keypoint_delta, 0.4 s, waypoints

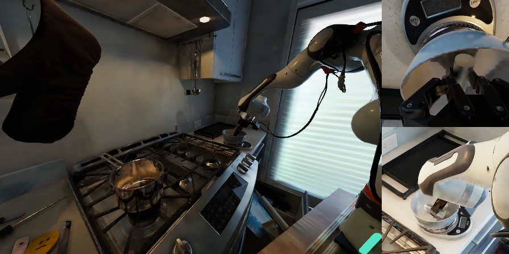R 331 356 917, -37 91 18, -50 -4 -87, 31. Camera 426, 0 29 96, 100 0 0

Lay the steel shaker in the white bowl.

R500506499488498484515502530
